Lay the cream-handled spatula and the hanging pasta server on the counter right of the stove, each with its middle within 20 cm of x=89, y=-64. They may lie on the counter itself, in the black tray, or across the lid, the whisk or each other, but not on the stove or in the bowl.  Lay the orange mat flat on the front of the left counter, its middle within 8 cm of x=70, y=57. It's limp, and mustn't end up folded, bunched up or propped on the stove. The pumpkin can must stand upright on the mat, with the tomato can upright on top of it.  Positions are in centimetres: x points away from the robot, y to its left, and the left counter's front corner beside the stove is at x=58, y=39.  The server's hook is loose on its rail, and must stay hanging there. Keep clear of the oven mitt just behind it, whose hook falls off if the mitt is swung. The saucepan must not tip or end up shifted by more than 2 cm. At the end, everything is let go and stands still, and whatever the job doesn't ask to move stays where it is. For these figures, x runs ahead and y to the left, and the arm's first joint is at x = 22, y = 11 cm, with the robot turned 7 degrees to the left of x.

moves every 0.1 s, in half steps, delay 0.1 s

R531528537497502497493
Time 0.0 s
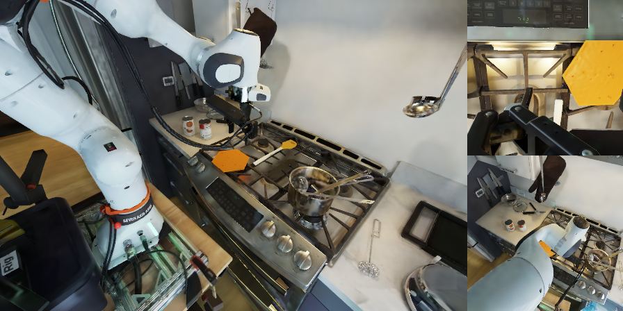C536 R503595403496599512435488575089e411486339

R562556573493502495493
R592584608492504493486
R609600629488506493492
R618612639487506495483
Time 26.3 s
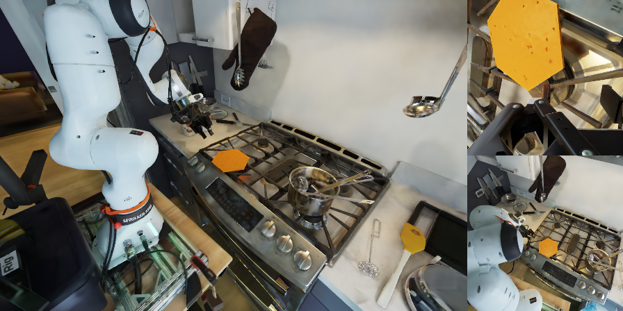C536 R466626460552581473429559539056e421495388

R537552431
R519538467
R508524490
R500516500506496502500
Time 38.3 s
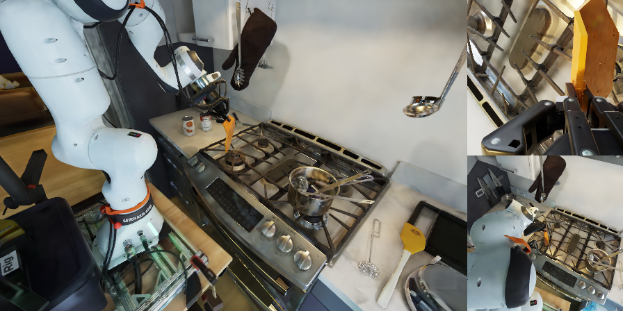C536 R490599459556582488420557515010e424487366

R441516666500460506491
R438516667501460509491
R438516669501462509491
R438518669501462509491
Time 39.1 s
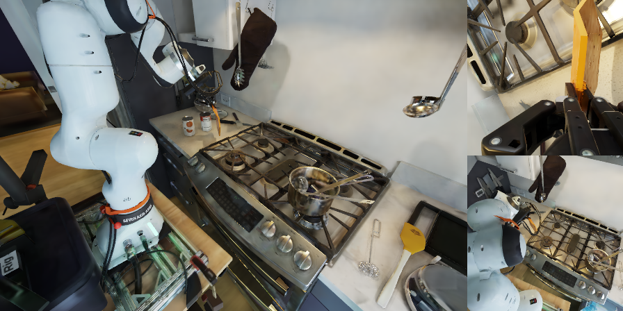C536 R469600501551586510416552482010e423495387

R483590590500484504491
R496604561501492503491
R489602534
R478590519
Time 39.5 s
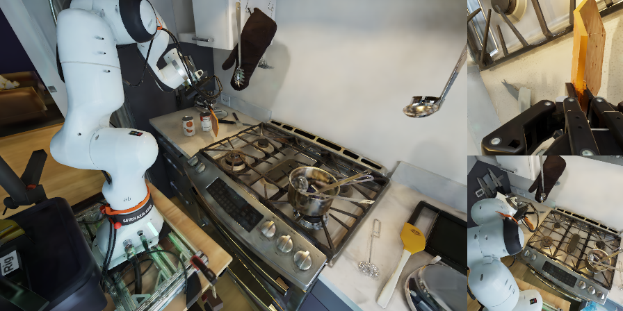C536 R466612509548587512417549475010e423500396

R463578512
R447572503
R433572496
R425576489
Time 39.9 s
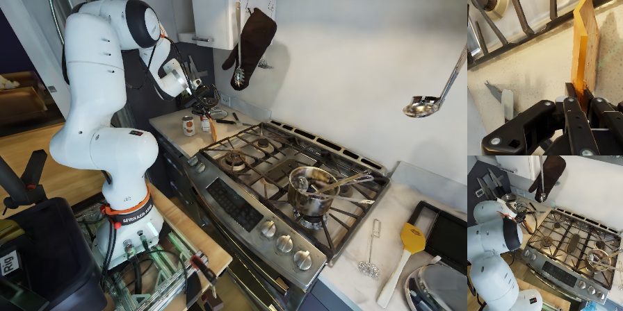C536 R459621509548587512417549475010e421503400

R423580483
R424586482
R425588484
R427588485
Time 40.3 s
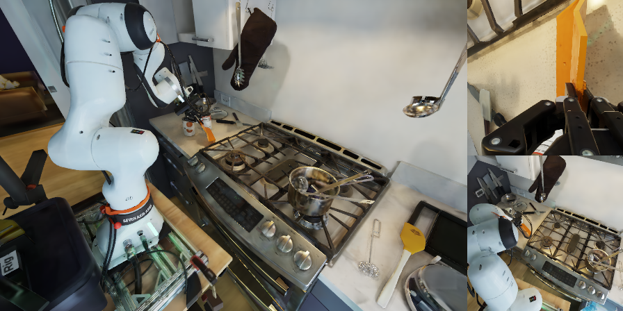C536 R449630506549587512417550475010e418505402

R430588486
R432586487
R440582490
R445576492
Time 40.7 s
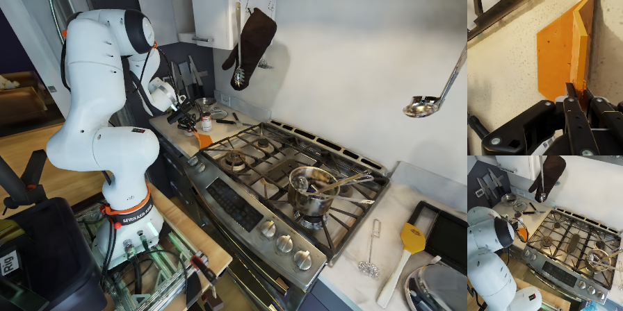C536 R437642503549586512417550475010e414508406

R455568494
R455574494
R465572495
R477570500
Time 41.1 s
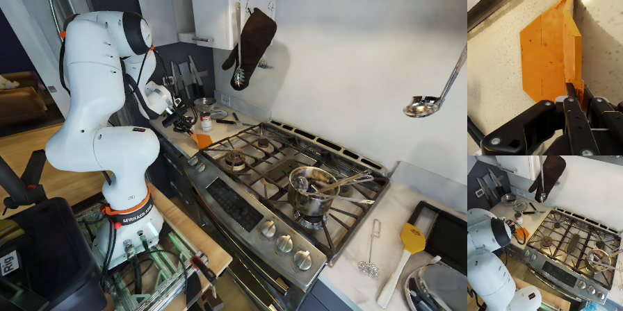C536 R432643502550586512418552476010e412509407

R492562503
R503548508
R506532513
R505520515
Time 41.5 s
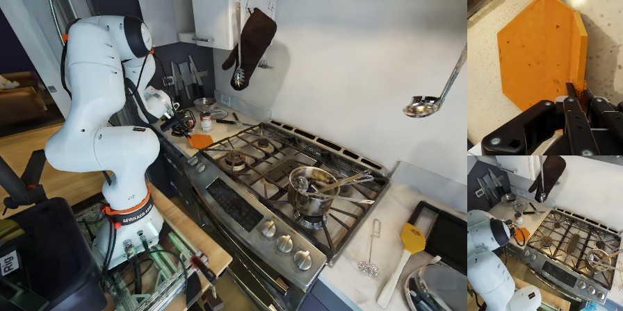C536 R429649500549586512417550475010e411511409

R504516512
R502512507
R497508503
R495502502
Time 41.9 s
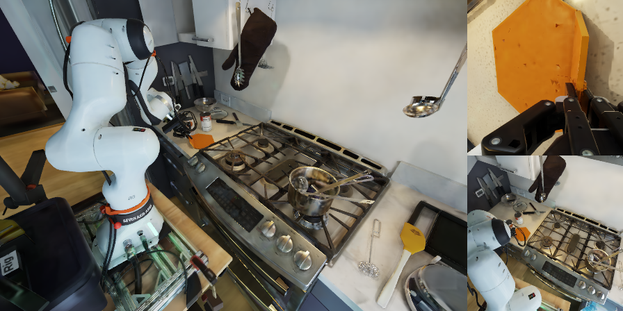C536 R431651502549586514417551476010e411513410

R496500500
R496500500
hold
hold
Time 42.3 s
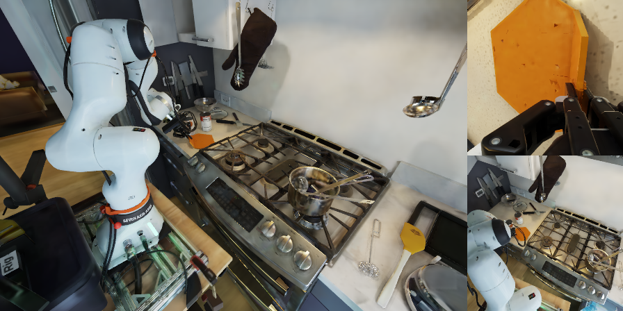C536 R430651502549586514417551476010e411513410

hold
hold
hold
hold
R501498498500500500535
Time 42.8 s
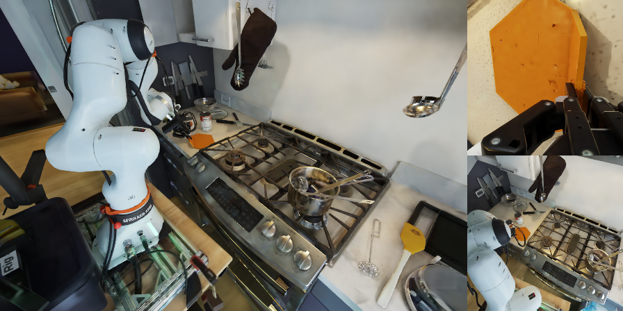C536 R430651502548586514417550476010e411513410

R501500498500500500535
R501500498500500500534
R501500498500500500524
R484500492497500507515
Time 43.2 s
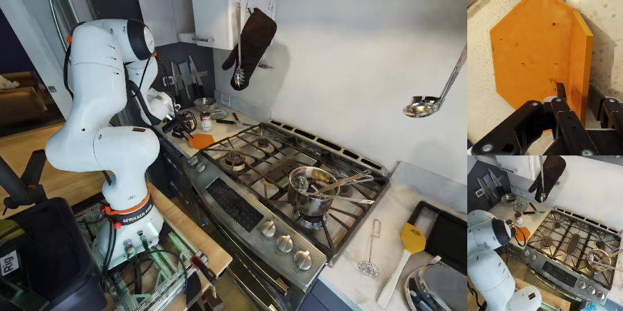C536 R430651502548586514417550476038e412513410

R468500488494500515507
R453490482493500523500
R446480479491500529500
R460438481490502532500
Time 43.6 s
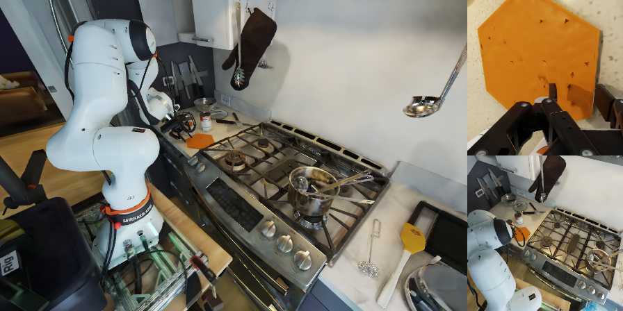C536 R425652502542590513413544476045e414512409

R476402480489504534500
R491370484489504528517
R502354484490504522517
R501358492492504516540
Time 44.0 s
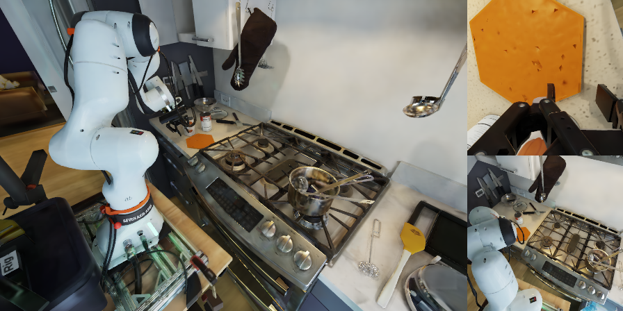C536 R423638504529595509407530477057e418507404

R495368502495504513532
R492388544501516526524
R492402583505528538515
R494444611508536546507
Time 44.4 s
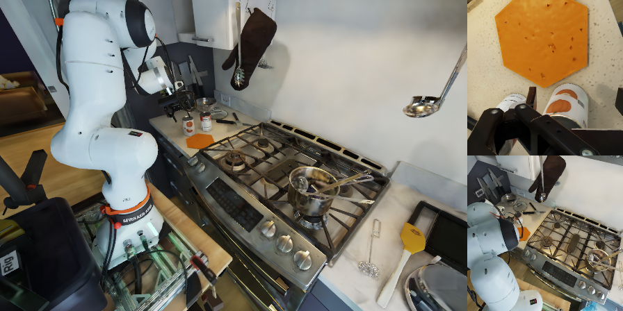C536 R423619510520597510403522485089e420502399

R496484629511538549500
R490532599507526537500
R484566569501514526500
R479560539498506516500
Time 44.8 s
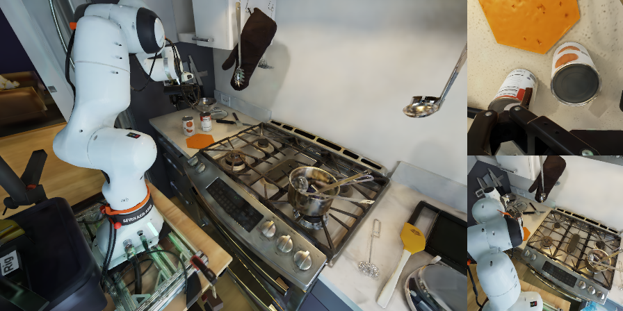C536 R425615523506599514400506502089e423506403

R474538522498502512500
R477514515501500509500
R479498509502500507500
R481494504502500507500
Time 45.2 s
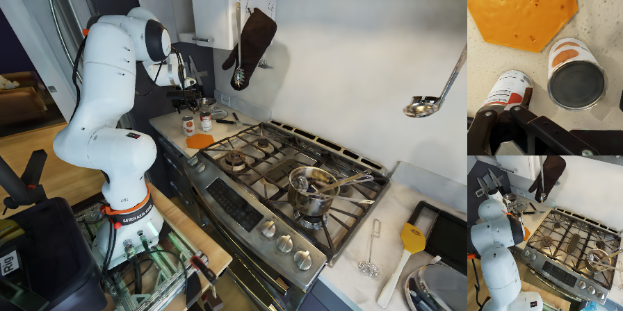C536 R425622527503599513400503503089e425511408

R482496502500500506500
R485500499
R492500499
R494502498
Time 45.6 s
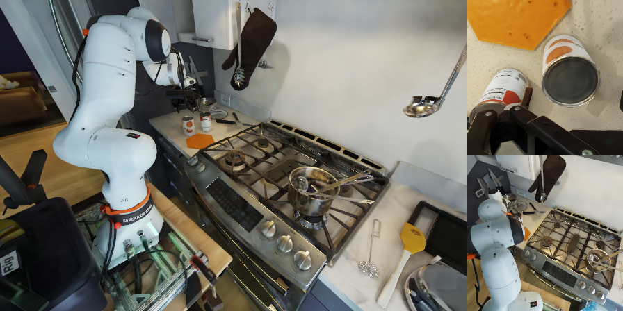C536 R423621528501599513400500504089e425511408

R499502497
hold
hold
R503502497
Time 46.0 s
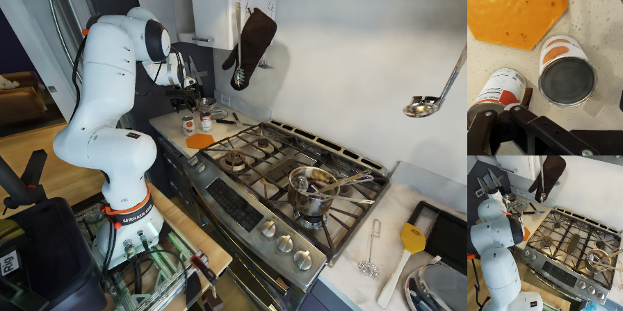C536 R422621528500599513400500503089e425511408

R503502497
R503502497
hold
hold
hold
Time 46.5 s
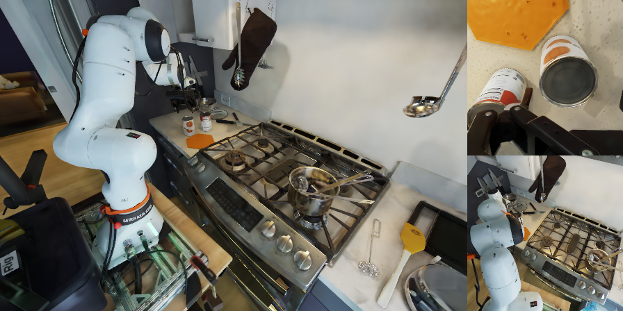C536 R422622528501599513400500503089e424511409

hold
hold
R501524503
R503548510
R503568514
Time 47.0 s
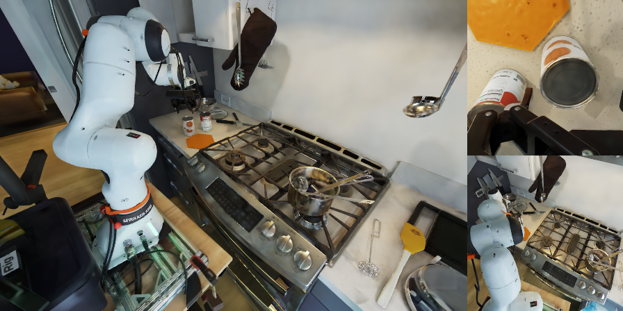C536 R423623527501599512400500503089e424512410

R503576520
R503572527
R503564531
R504548529
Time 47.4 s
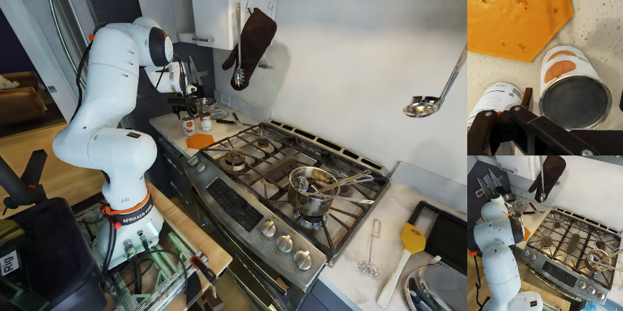C536 R423633527500599511400500503089e425516413

R503534527
R504518523
R503506520
R504498519
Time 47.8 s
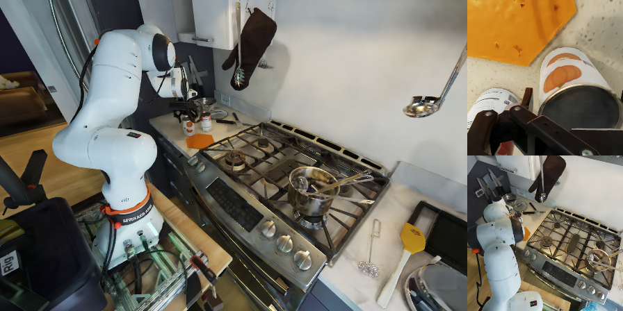C536 R423639528499599511400499504089e425519415

R504496519
R505498515
R505502510
R504504506501500498460
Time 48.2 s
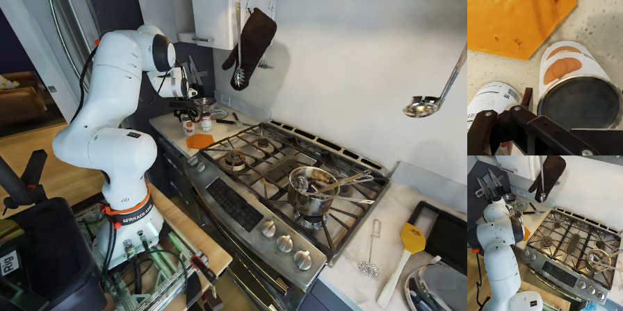C536 R423639530500599513400500503089e425520416

R502504501501502498460
R500502500500502500460
R501500498500502500460
R501476498500502500460
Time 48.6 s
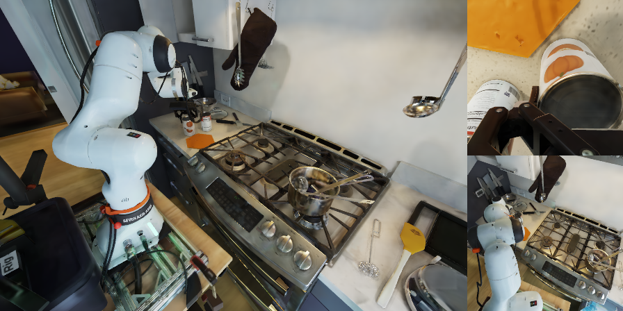C536 R423639530500599513400500503077e425520416

R501450498500502500460
R517430479
R531410458
R554408426
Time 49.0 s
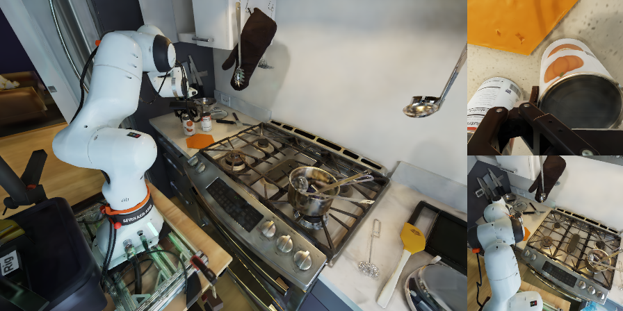C536 R424636531501599514400500503077e426518414

R569412398497502501490
R574436378497506503490
R571458369497512503490
R561482373499516504490
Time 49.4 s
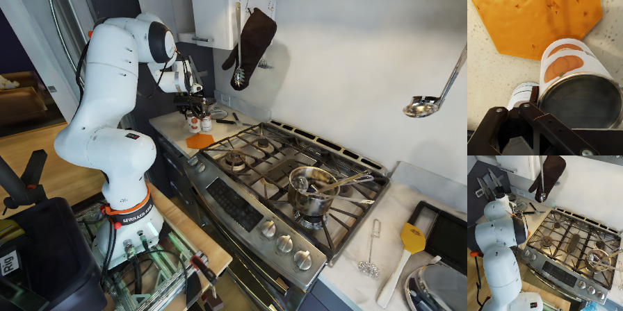C536 R437629521503599513400502508077e428511407

R553498379500520504490
R534512404502518505490
R519518428502514505490
R503514454504510506490
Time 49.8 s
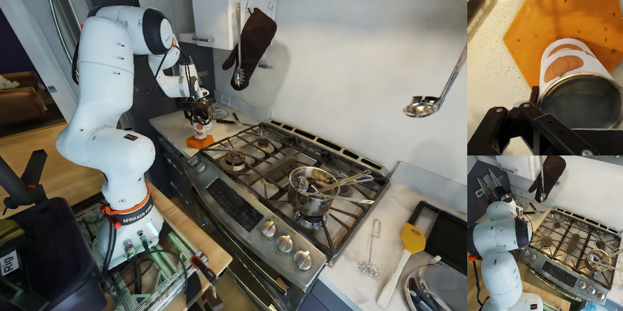C536 R446634508505599511401503515077e430506402

R492508471504506506490
R489500483504504506490
R492498488502504505490
R491498490502504505490
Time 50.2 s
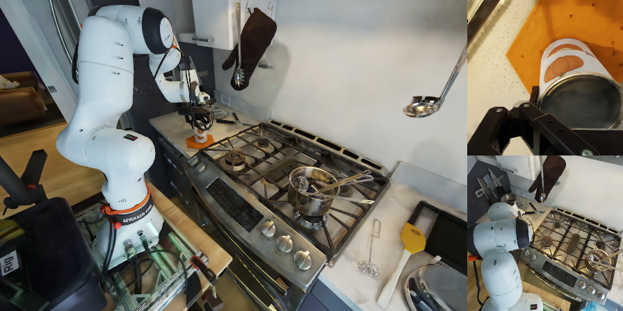C536 R446637505504599512401503516077e430506402

R491498490502504505490
R491498490502504505490
R491498490502504505490
R491498490502504505490
R491498490502504505490
R491496490
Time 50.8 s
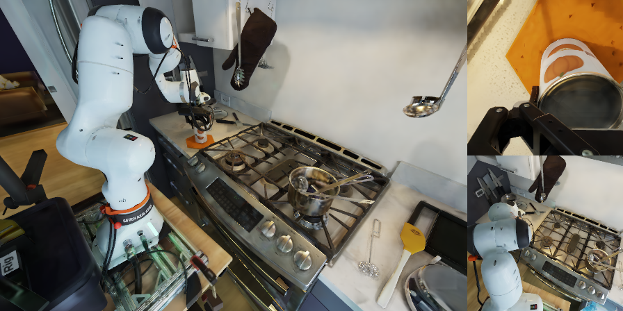C536 R446637505504599513402502517077e430506402

R490496492
R490496492
R489496494
R489496494
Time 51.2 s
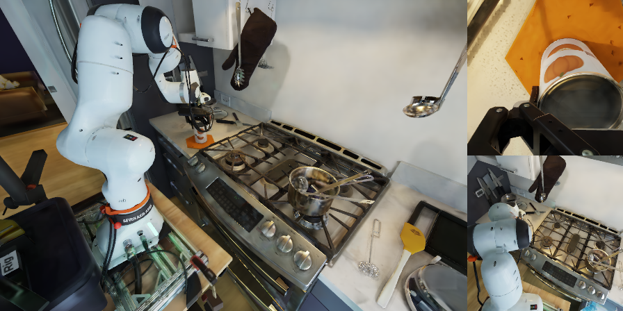C536 R446637505503599514402500519077e430505401

R491496495
R495496496
R499496497
R503496499
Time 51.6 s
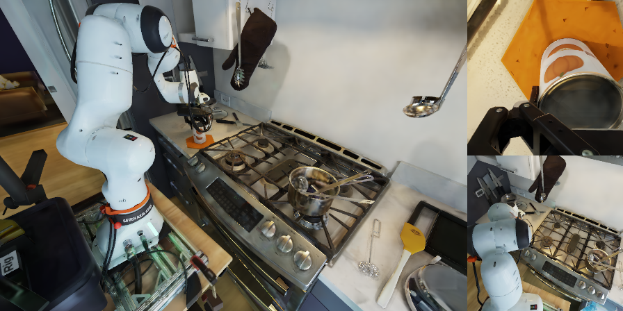C536 R444637504502599513402500518077e430505401

R504496500
R504496500
R504496500
R504496500
R506496502
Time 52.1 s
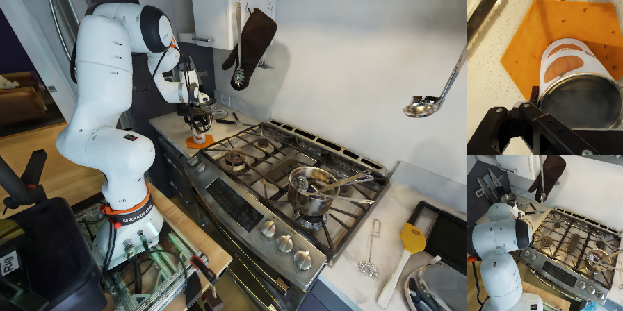C536 R444637504502599513402500518077e430505401

R506496502
R507496505
R507498505
R507498505501500498514
